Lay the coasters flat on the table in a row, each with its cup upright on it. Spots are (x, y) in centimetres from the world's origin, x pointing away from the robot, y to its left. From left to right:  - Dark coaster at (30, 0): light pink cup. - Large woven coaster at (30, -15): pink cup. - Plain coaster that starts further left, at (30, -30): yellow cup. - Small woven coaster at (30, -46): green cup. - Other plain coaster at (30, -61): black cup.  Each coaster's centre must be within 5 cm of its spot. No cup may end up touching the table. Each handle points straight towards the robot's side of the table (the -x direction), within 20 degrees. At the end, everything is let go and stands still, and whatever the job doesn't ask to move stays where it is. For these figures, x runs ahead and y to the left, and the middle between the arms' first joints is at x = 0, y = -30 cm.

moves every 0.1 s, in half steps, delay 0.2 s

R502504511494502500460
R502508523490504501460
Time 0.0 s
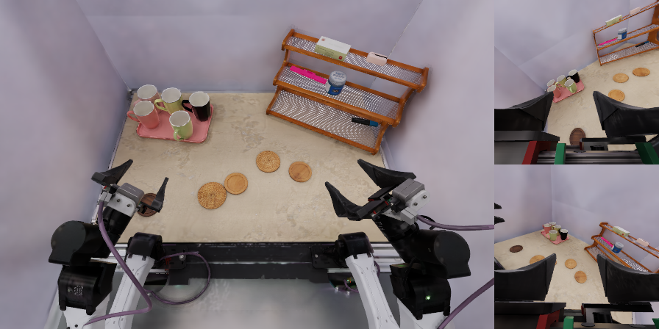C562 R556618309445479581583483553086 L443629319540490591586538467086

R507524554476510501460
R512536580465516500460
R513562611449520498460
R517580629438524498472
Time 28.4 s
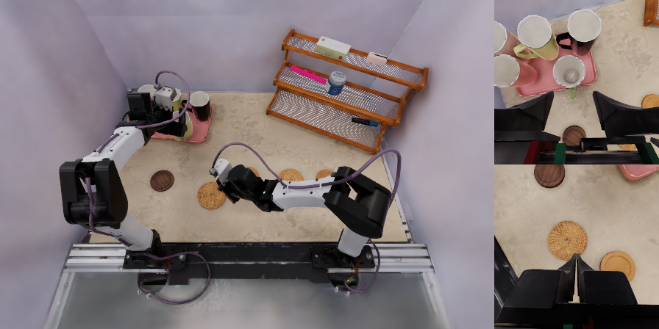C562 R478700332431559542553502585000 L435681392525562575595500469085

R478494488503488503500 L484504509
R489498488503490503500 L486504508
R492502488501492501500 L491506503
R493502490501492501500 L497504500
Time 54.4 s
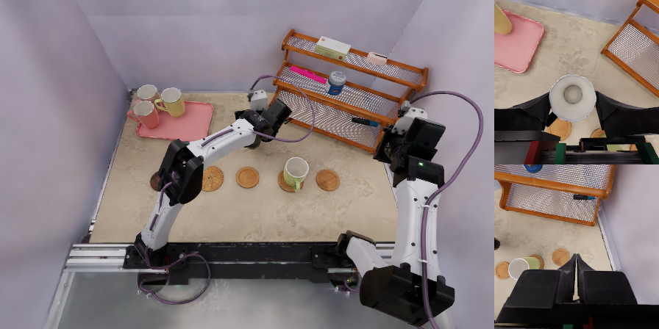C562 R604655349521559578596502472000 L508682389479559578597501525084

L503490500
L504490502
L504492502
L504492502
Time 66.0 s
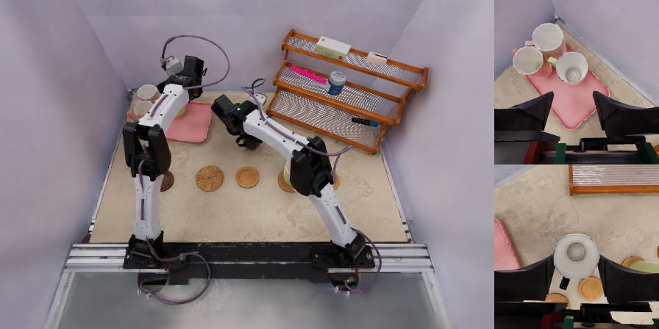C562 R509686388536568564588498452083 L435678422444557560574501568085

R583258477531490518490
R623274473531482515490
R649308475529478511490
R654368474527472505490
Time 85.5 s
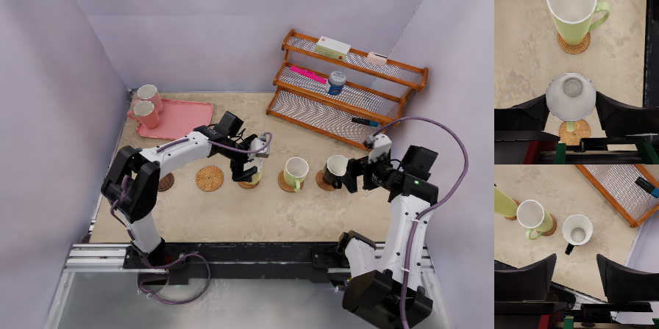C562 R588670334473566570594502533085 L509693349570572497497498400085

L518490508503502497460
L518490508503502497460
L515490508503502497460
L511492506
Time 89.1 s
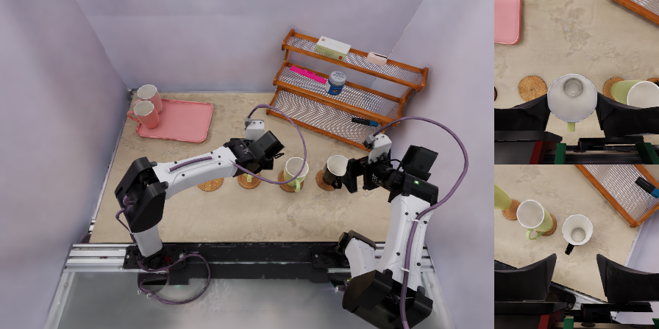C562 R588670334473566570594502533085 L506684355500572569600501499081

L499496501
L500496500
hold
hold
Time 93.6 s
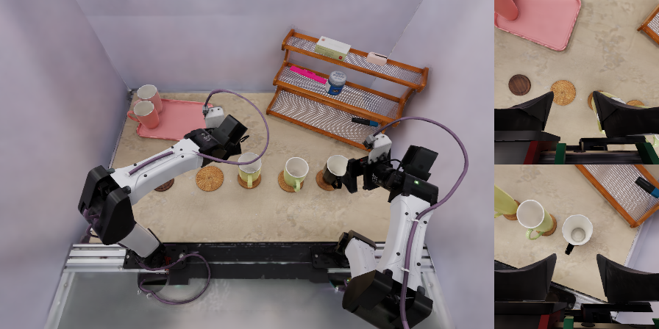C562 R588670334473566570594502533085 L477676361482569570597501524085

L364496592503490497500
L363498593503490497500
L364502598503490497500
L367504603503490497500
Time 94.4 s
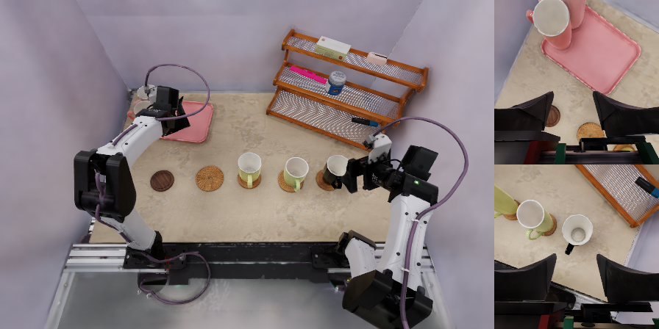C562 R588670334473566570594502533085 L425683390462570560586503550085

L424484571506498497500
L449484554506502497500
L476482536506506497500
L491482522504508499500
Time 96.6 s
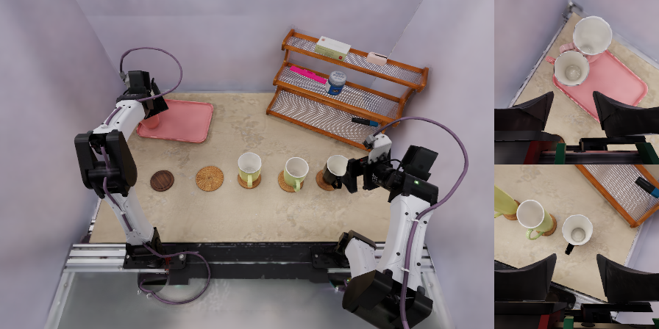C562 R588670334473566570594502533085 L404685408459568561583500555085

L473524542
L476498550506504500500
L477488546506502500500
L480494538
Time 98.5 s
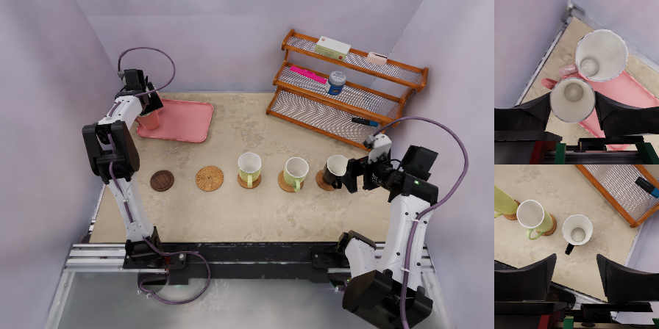C562 R588670334473566570594502533085 L397693417461571559584501554081

L583322428534498504490
L610378407530496502490
L625446391517492501490
L625486394511488498490
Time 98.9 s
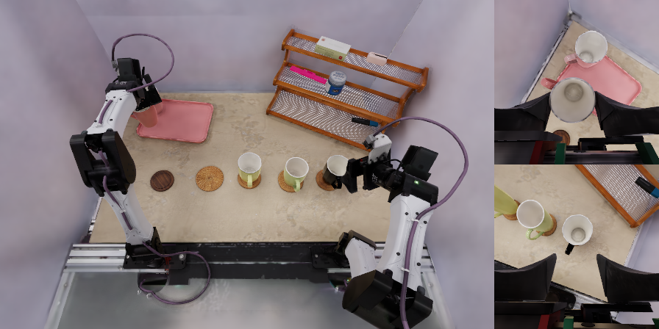C562 R588670334473566570594502533085 L405673406463569562586500552081

L618496398510484499490
L612490392511482500490
L610480392514480500490
L608478390516478502490
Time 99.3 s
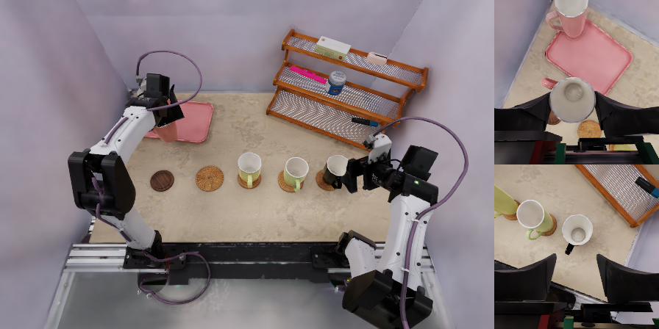C562 R588670334473566570594502533085 L428675388465572560588502548081

L605480387516478502490
L601486383513476505490
L590486385513476505490
L577484389513474505490
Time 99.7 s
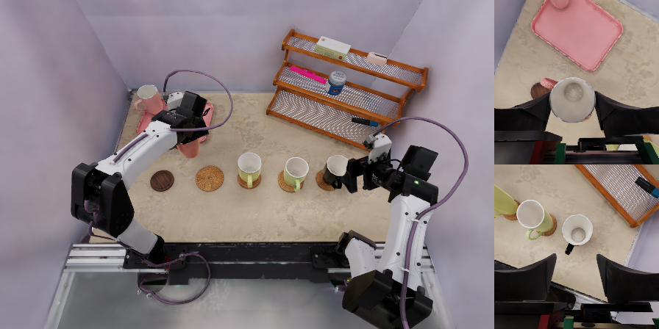C562 R588670334473566570594502533085 L451676371466572560588502547081

L549498418515474505490
L529514446518474505490
L505522479518476505490
L489526497518480505490
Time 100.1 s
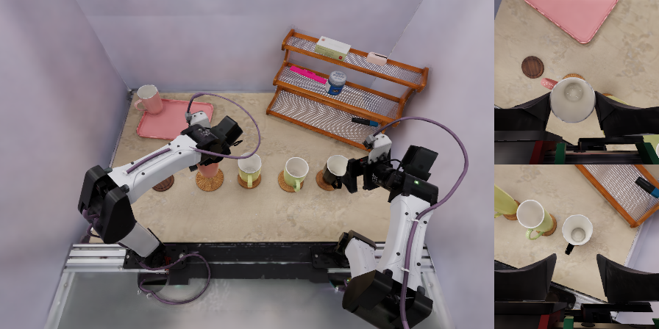C562 R588670334473566570594502533085 L468678353465573558587503549081

L476516503515484508490
L479506506515490508490
L484494512517492506490
L484492512517492506490
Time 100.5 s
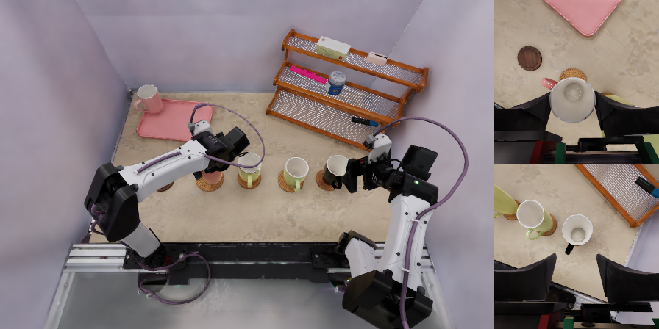C562 R588670334473566570594502533085 L469683350461573556584503554081

L484492512515494508490
L484492509515494508490
L487490509512494507490
L491488508511496506490
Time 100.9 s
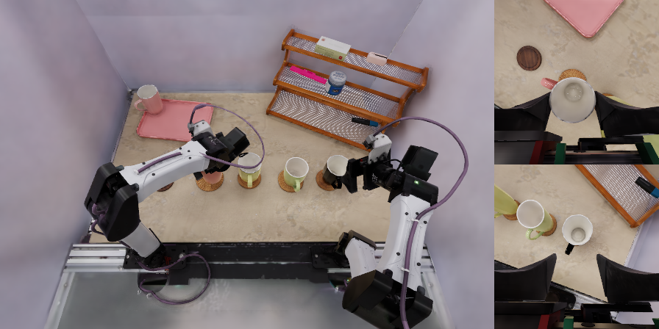C562 R588670334473566570594502533085 L468683351460572557583502556081

L496488507508498503490
L496492504
L499494501
hold
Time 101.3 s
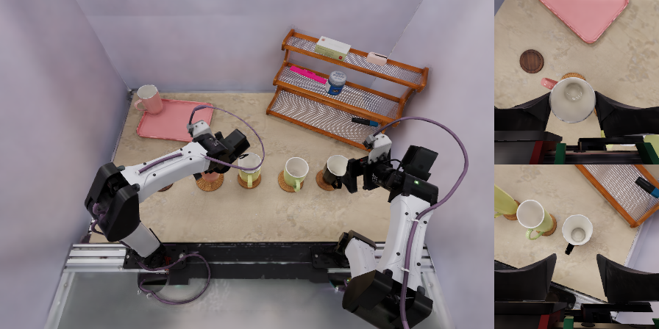C562 R588670334473566570594502533085 L467682352457568559582501557081

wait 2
L499512501
L496526504
L494542505
L494548508
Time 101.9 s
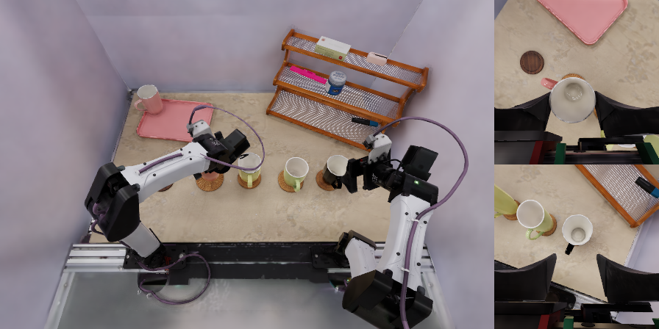C562 R588670334473566570594502533085 L467683352457567560582501557081

L498544510
L502538511
L502528511
L498522510
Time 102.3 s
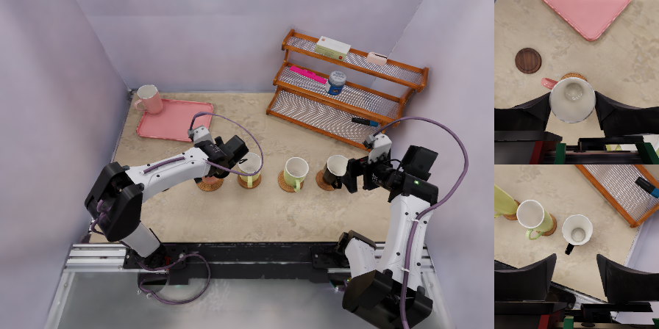C562 R588670334473566570594502533085 L466689352458567561582501557081

L497518508
L494518505
L493516504494498503490
L491516503494498503490
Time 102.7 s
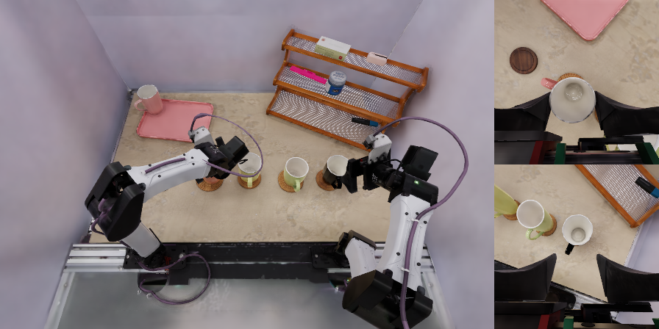C562 R588670334473566570594502533085 L467690353459567562582498557081

L493516501494498503490
L497510500496500501514
L501504499497502500505
L503502497499502499505
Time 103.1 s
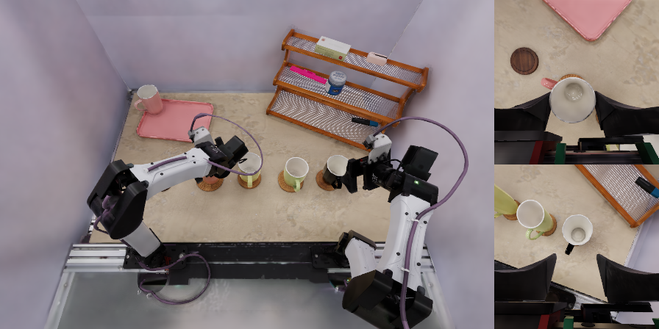C562 R588670334473566570594502533085 L466691353457567560582500558081

hold
hold
L503502497
L507492490
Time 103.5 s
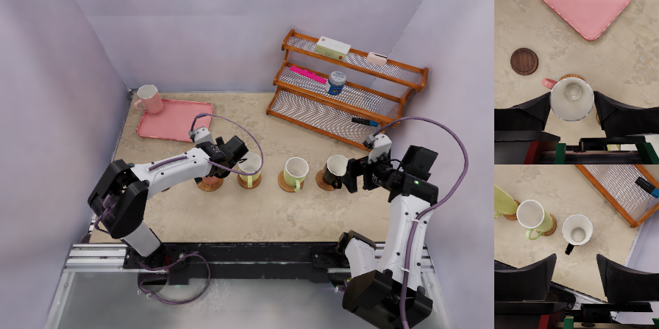C562 R588670334473566570594502533085 L466691353457567560582501557085

L513482482
L521456470
L524430461
L528386460504502493500
L520356460510502488500
L501376466510518488500
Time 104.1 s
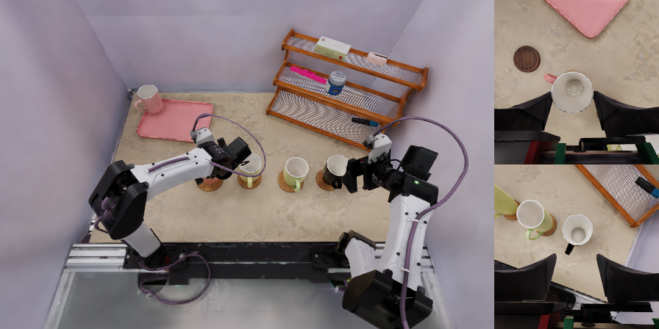C562 R588670334473566570594502533085 L468688350457568560583502556085

L485408473510536493500
L474458481506556503500
L479496489501570510500
L493514501498582510500
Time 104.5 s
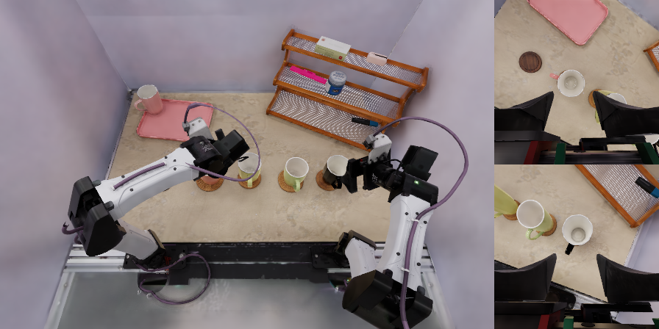C562 R588670334473566570594502533085 L469670347468566569587491548085

L504516513500590508500
L514516517500598506500
L519514518500606506500
L525518518498610504500
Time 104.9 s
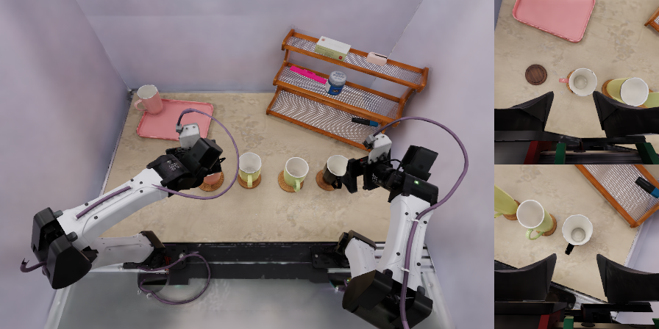C562 R588670334473566570594502533085 L462674345487566574598498518085

L526520514497614503500
L529514508500618500500
L530504502503620494500
L528496498507622490500
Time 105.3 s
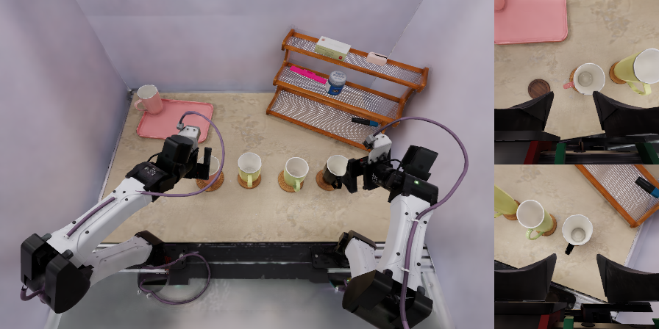C562 R588670334473566570594502533085 L457679347514571569597502478085

L528494495507622488500
L530496491505620487500
L532490487505616487500
L533474488508598485500
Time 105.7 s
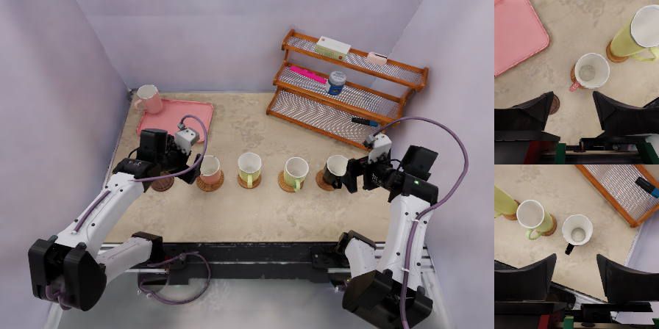C562 R588670334473566570594502533085 L454683348542573554578501437085

L533470485509580483500
L533472483506556483500
L532474484503536483500
L529474487501522483500
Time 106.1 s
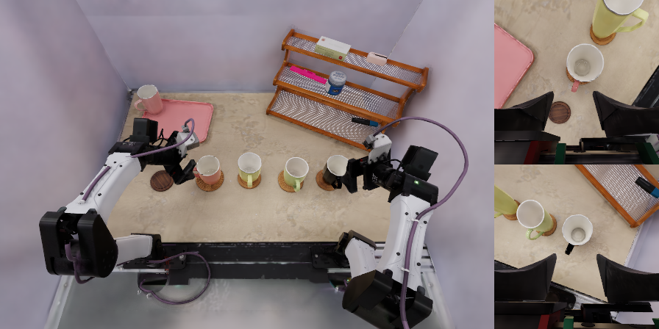C562 R588670334473566570594502533085 L453684349558573535550501414085

L527474491501516483500
L526474495501512483500
L524472499501510483500
L521476499499506484500
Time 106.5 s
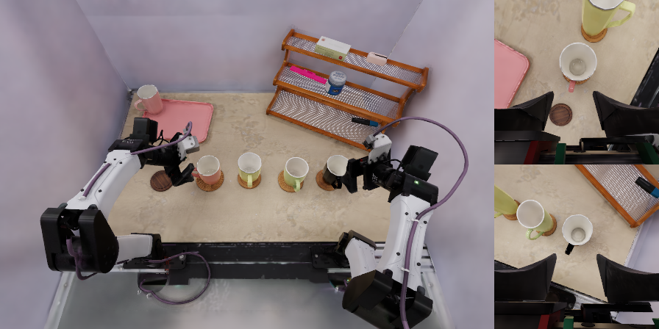C562 R588670334473566570594502533085 L455684347563573528539501408085

L518484499499504487500
L513492496497504491500
L509498495
L503498497
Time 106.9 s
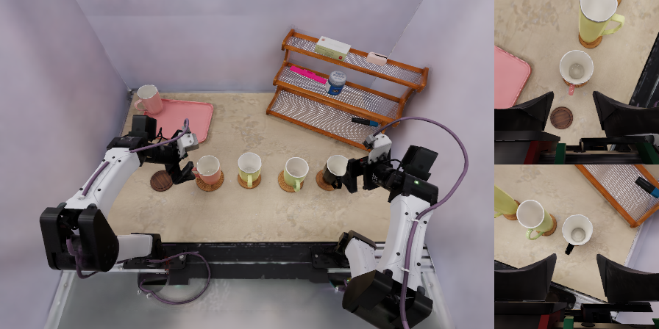C562 R588670334473566570594502533085 L457681347568569526536500407085

hold
hold
hold
hold
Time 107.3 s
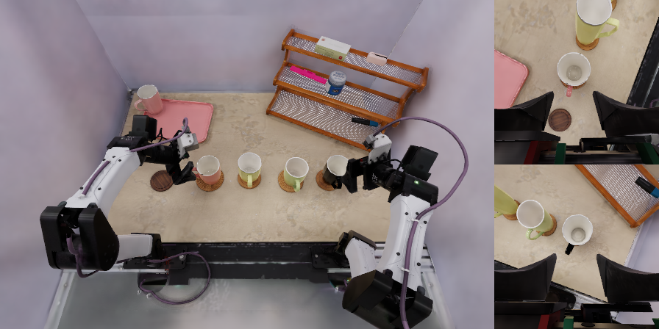C562 R588670334473566570594502533085 L458681347569568525535498407085

L506510503
L511522503501498504500
L524544505
L532566508498496507500
L538576508495494510500
L539572515497492511500
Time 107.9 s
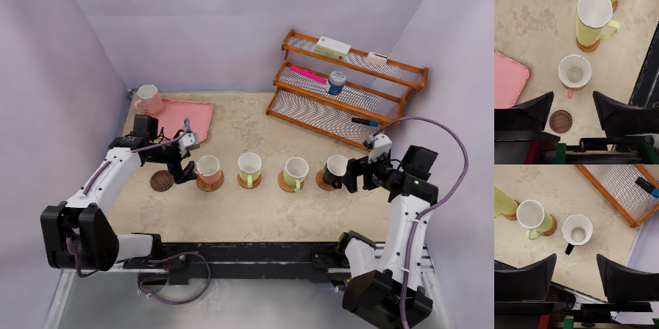C562 R588670334473566570594502533085 L460682347570567525535499406085

L536548524503490509500
L535534525504490507500
L533524524503490506500
L535522520501492504500
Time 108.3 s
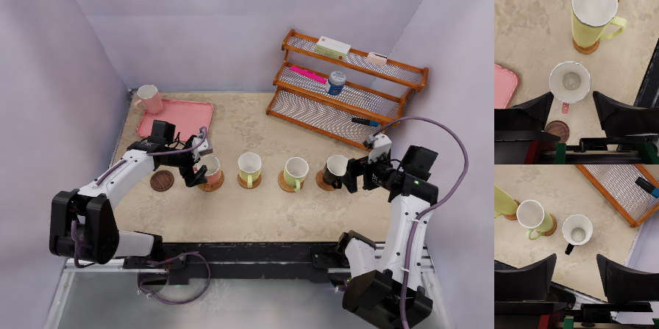C562 R588670334473566570594502533085 L466690348568570523534497406085

L533520518500492503500
L531514518500494503500
L522510515503494503500
L512504513503494503500
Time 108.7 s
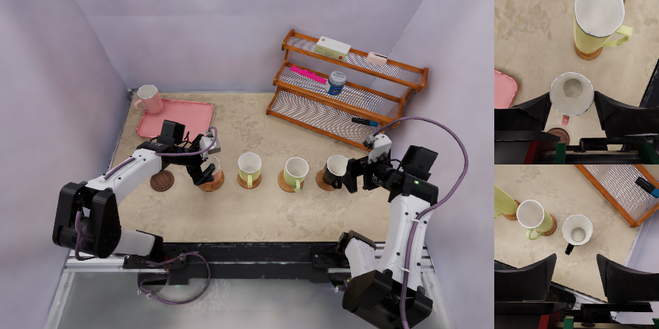C562 R588670334473566570594502533085 L471692350567570524535497407085

L508500512504494502460
L505500511504496502460
L505500509504496502460
L505500509506496503460
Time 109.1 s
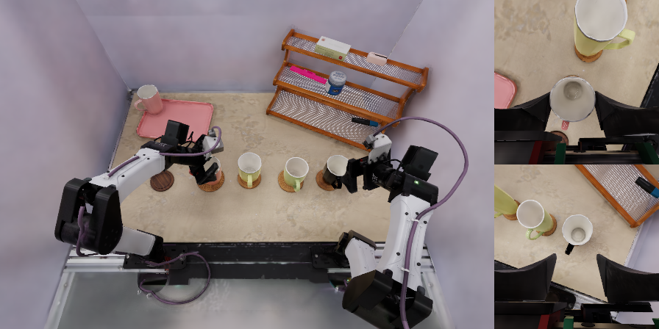C562 R588670334473566570594502533085 L473693351567571523536497407082

L504500510506498503460
L503500509
L500500508
L497468508
